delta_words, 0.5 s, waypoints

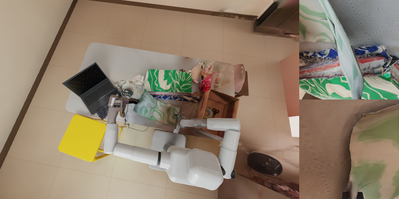R 280 1210 178, 4 94 35, -95 -8 31, 9. L -106 1041 287, 59 77 25, -74 40 54, 9. Camera 1251, 0 96 28, 100 0 0

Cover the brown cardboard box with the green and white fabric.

R right 113 up 169 away 5 tipaway 12 ccw 1 tipleft 12 close 9 L right 166 up 16 away 19 tipaway 5 ccw 4 tipleft 7 close 9
